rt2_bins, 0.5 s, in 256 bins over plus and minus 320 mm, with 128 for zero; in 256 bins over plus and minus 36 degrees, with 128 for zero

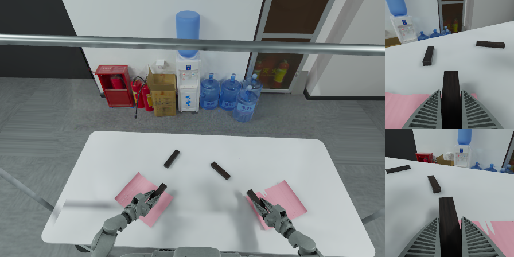R 382 -366 84, 80 34 -49, 40 -92 0, 40. L 413 227 86, 73 -44 -53, -53 -85 -1, 37. Camera -81 17 1239, 66 0 -75, 2 -100 1

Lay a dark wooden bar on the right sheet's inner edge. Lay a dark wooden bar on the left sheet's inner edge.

0 120 120 121 125 134 104 205 112 126 121 130 129 126 206
